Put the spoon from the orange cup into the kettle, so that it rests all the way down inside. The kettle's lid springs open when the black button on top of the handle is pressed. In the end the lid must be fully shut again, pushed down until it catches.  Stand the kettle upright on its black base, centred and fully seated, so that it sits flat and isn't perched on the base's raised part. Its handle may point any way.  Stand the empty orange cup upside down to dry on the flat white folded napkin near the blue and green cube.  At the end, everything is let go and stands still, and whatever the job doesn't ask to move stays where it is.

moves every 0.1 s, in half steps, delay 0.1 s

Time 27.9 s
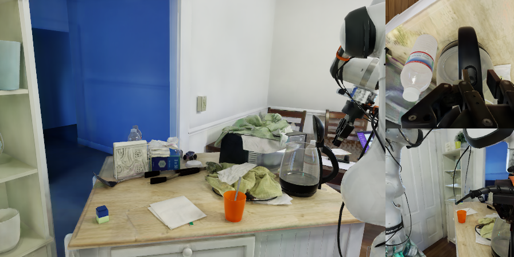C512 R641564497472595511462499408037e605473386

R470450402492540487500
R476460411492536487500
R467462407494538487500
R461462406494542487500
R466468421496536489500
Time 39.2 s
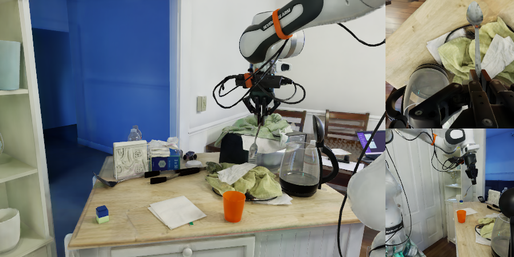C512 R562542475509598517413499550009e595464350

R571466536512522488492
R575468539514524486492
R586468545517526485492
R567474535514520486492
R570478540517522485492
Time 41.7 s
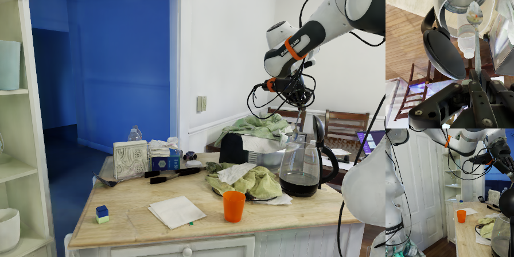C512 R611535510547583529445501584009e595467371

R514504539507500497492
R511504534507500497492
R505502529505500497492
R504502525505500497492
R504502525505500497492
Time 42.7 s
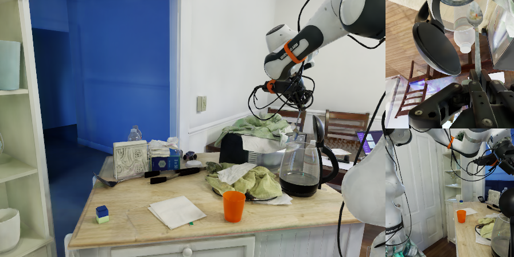C512 R613535515548582531446500584009e595468375

hold
R498496498
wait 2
R501500496
R501500496
R501500496
R501500496
R501500496
R503524494499514504492
R504550490497530508492
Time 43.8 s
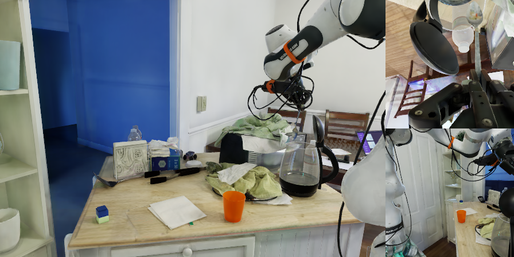C512 R612535515548582531446500584009e595468376

R504574488494542509492
R501590492492548511492
R498592498492550513492
R494590499493552515492
R492586499495552517492
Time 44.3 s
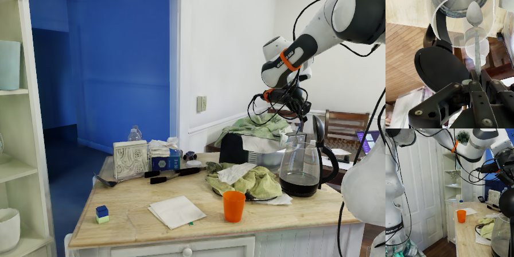C512 R615549513550585516472499596009e595471383

R492582497495552519492
R495580495494552521492
R495578491496552524492
R497574491496550522492
R497568491497546520492
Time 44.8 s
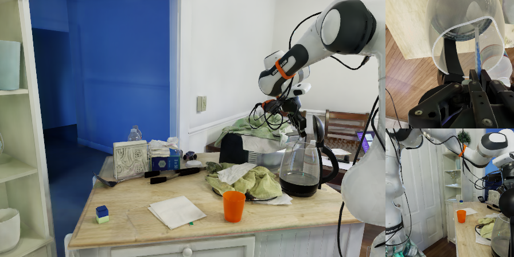C512 R615563511543590502500498600009e595475392

R495552493497536516492
R495544495498528514492
R492536497498522512492
R492532497498520510492
R494524499499514508492
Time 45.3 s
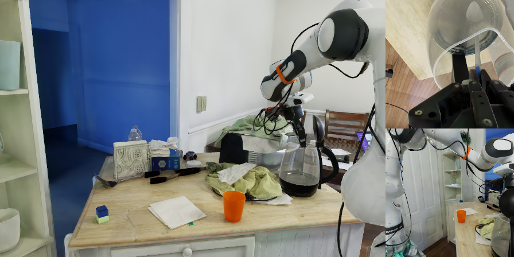C512 R616573509536593494520499598009e596478397

R494522501499512508492
R494522501499510508492
R493522503499512508492
R493524503501512508492
R493526503501512508492
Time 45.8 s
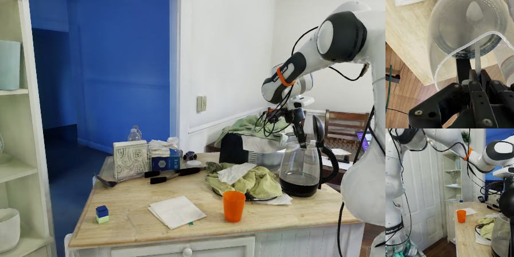C512 R616576508533594492526499597009e596479398

R493520505501508506514
R493516505501506506511
R491510505499504504511
R491508505499504504500
R491508505499504504500
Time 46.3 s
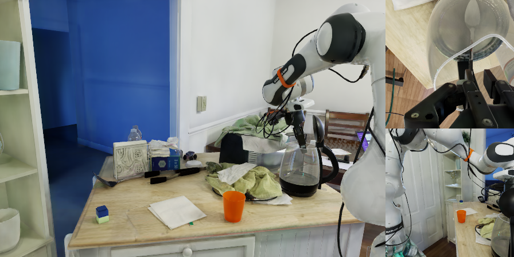C512 R616577508533594491528499596020e596480399

R491508505
R493506505
R495504505
R495502503
hold
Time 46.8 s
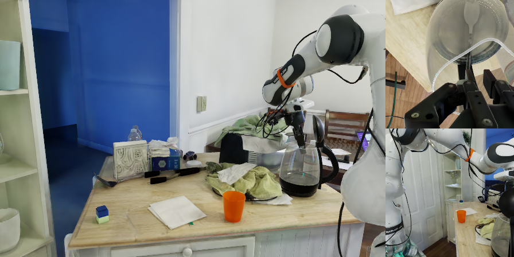C512 R616579509531595491530500596020e596480399

hold
hold
R501498496
R503498496
R503498496
R501498496
R501498496
R501498496
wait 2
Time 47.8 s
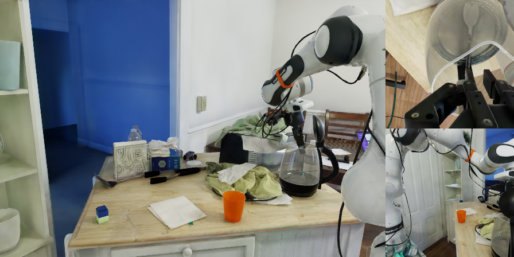C512 R615579509531595490530500595020e596480399

hold
R485452504501498504500
R470408507501498506500
R460368510502486512481
R456344511503474517481
R462344508505462521483
R471354503505454521493
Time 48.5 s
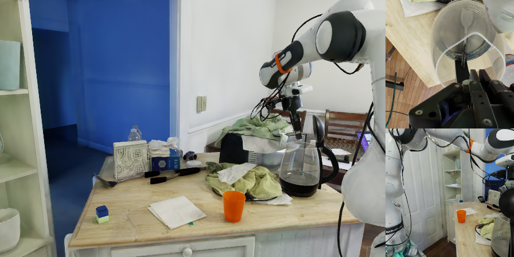C512 R610561511526596493524500597004e596478397

R490376498502450523500
R509396493500448522500
R532418489499448520500
R547432487499446520500
R562452482497446518500
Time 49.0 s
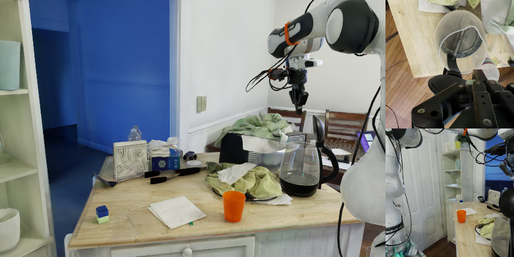C512 R610537510512599501491500600001e598474390

R571466477497444516500
R581484475496444512500
R588496472496446512500
R567502477497460508500
R567508477497460508500
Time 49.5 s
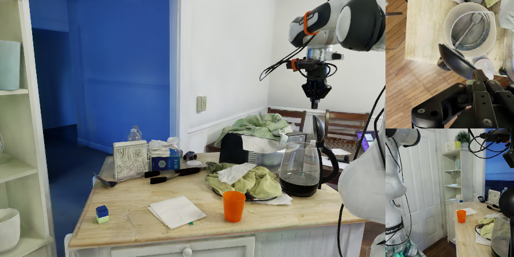C512 R624533507503600501460500592001e602473387

R567514475497454506500
R554536479497448506500
R543558483499446504500
R511570494500444502500
R487576506502444500500
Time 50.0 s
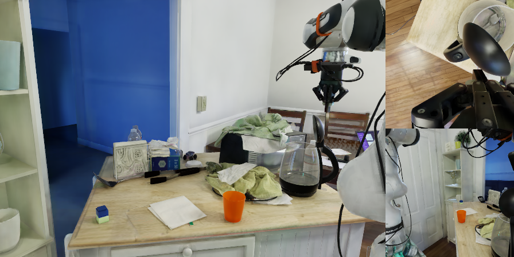C512 R632537503500600499437501578001e605473387

R455562517504444501500
R431548525504446499500
R442530523504458499500
R439534524504458499500
R441542527504454499500
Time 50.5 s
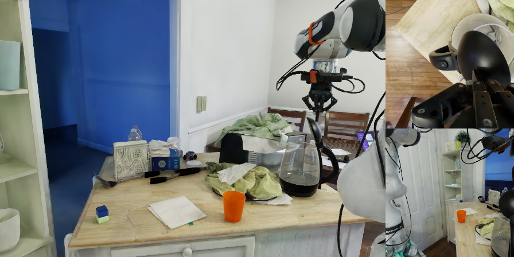C512 R622545506499600498415500553001e603474388

R460540522504464499500
R460552522505462497500
R460562524505456497500
R464570522505448497500
R468576519505444497500
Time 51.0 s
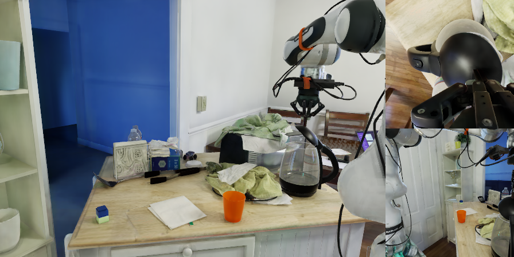C512 R612553509498600499404499529001e602474390

R481566515505450497500
R494554511505454497500
R503542509505460495500
R507536507505462495500
R507534507505462495500
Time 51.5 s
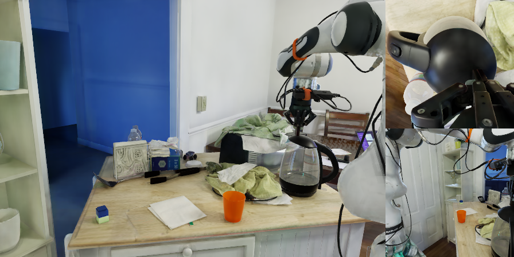C512 R608561510498600498400498504001e601476392

R507536507505462495500
R509528506505472495500
R511522506505482495500
R513516506505490495500
R513512506505494495500
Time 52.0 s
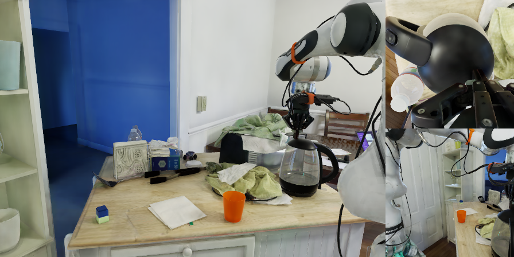C512 R607564510497600498401497488001e601476393

R514490502505480495500
R515468494503468494500
R514446486503458496500
R511426482502454498500
R508414477500452498500
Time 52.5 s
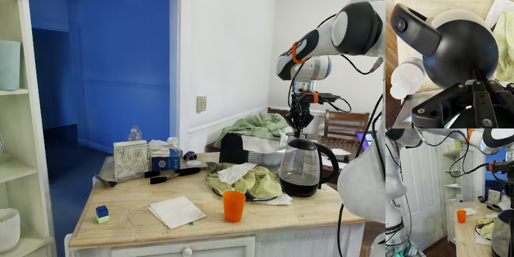C512 R608562511499600500404499473001e602476392

R506410475498452498500
R504434478498466500500
R505458485498480500500
R504480490498490500500
R503492492
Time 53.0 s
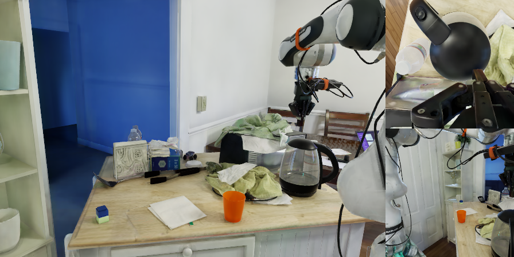C512 R609550508500600501413500452001e601473388

R501494494
R501494494
R502494498
R502494498
R502496500
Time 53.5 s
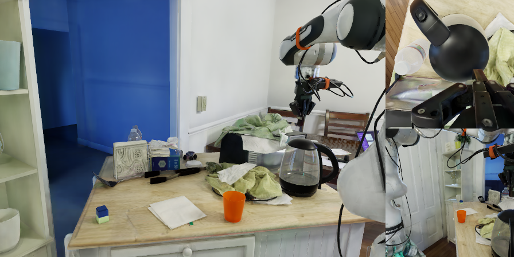C512 R609550507499600500413500450001e602473388

hold
hold
hold
hold
R486504486502490488540
R470508471506478479540
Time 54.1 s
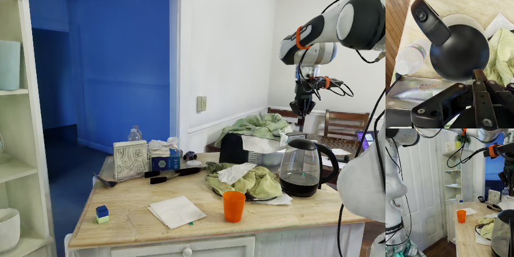C512 R609549507500600500414500450002e601473387

R457512456509468469540
R446514446512464465540
R445514438514462464540
R448514435514462466540
R452516433514462466540
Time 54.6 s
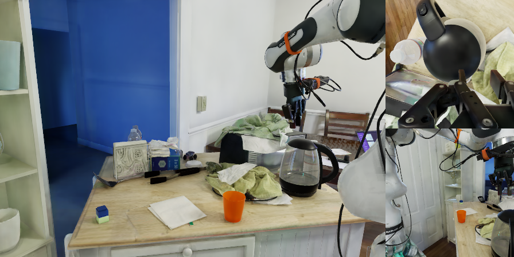C512 R602551502519598505427518434042e597470380

R454516434516462466540
R454518434516462466533
R452518433516462466525
R452518433515464468516
R450518435517464468507
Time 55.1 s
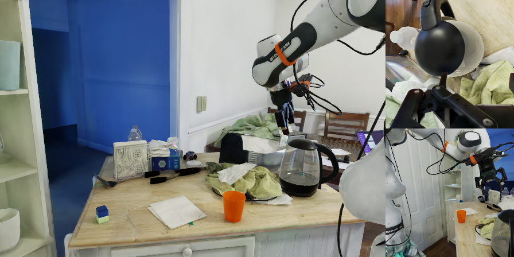C512 R593553493539590518454536419084e593466366

R452518437517464468500
R452518437517464470500
R450518437515464470500
R450516437515464470500
R450516437515464470500
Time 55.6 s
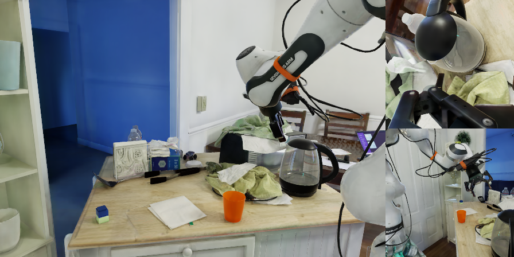C512 R583555483553576537488550414088e590465354

R448516437517464472500
R450518437517462472500
R450518437515462472500
R450520437514462474500
R450520437512462474500
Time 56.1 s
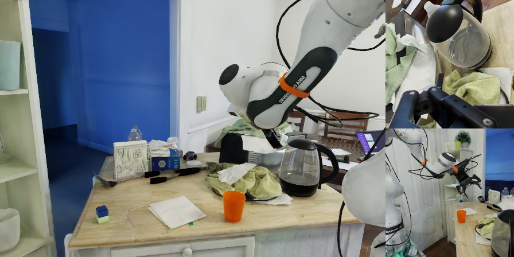C512 R574557474558560555522554419088e588465344

R449524439512462474500
R451528439512462474500
R451536439512462474500
R453542440512462474500
R455548440513462472500
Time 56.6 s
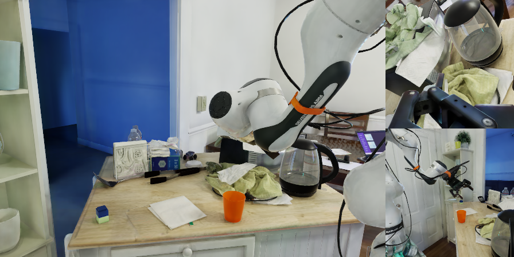C512 R565560466554545571550551430088e587466338

R459552441513462472500
R461558443511464471500
R461564443511464471500
R458572444509464471500
R456578446509464473500
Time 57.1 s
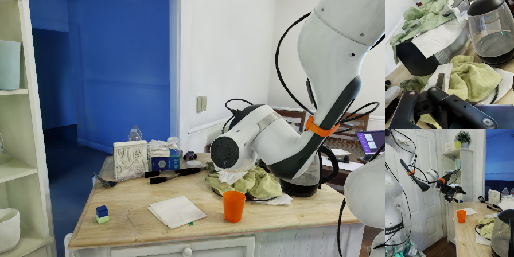C512 R556567457543527586576540450088e585467336

R456584448507464473500
R456586448507464473500
R456590448505464472500
R456594448505464472500
R470578461499476484500
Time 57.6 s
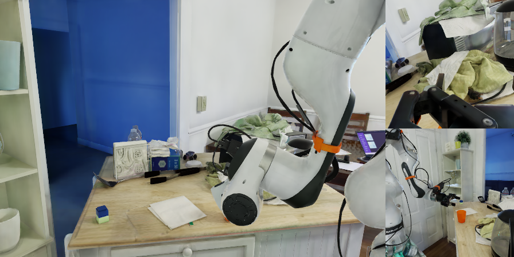C512 R547577448522510597595521476088e580467350

R474578461498478486500
R478572464498480486500
R478568462501478484500
R487560465496486489500
R493558468495488491500
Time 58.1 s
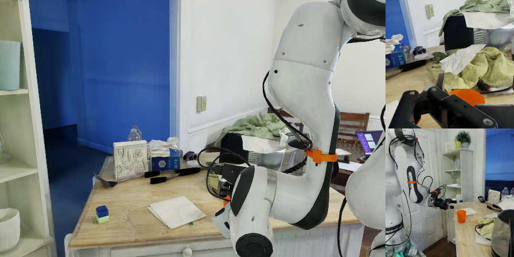C512 R541585444511506599599511489088e576469367

R496550475495490491500
R496544477498490489500
R501542480498490489500
R503542480498490489500
R503540480498492488500
